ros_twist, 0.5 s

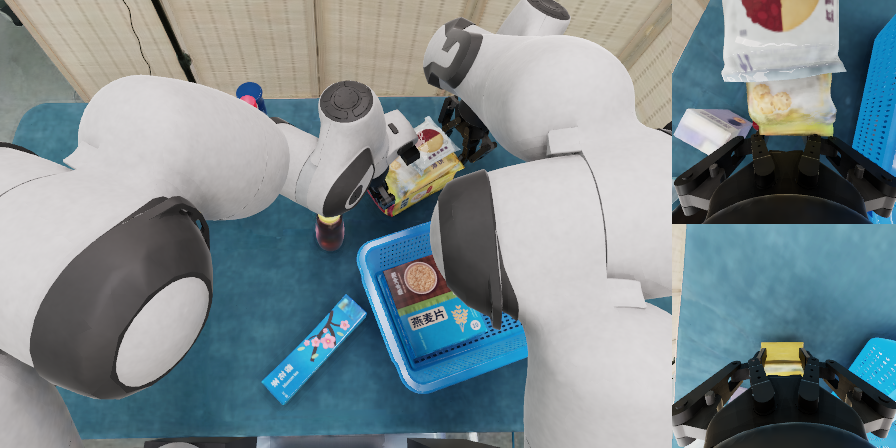R 629 -238 63, -12 20 -97, -86 -51 0, 51. L 533 -78 65, 11 -19 -98, -86 -51 0, 51. Camera 130 -14 851, 38 1 -92, 2 -100 0

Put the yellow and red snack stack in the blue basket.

right_twist: {linear: {x: -0.015, y: 0.002, z: 0.101}, angular: {x: 0.03, y: 0.02, z: -0.05}}
right_gripper: {position: 0.051}
left_twist: {linear: {x: 0.000, y: -0.003, z: 0.094}, angular: {x: -0.01, y: 0.00, z: -0.02}}
left_gripper: {position: 0.051}
